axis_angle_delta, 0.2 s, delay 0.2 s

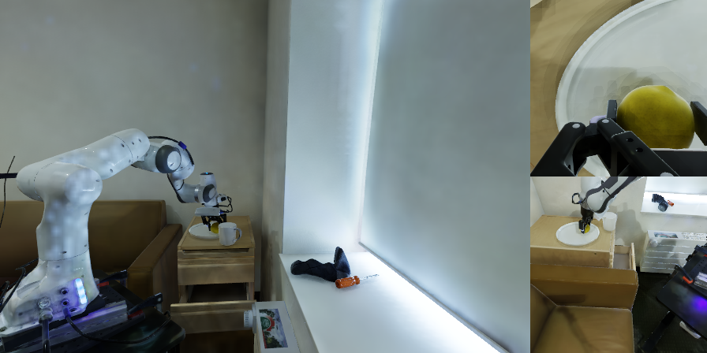R 768 259 366, 24 8 -97, -46 89 -4, 64. Camera -209 -852 852, 78 61 -12, 61 -79 0

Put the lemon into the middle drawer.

position: 0.1 0.0 2.4; rotation: -0.03 -1.00 0.03 0.5; gripper: 2.4
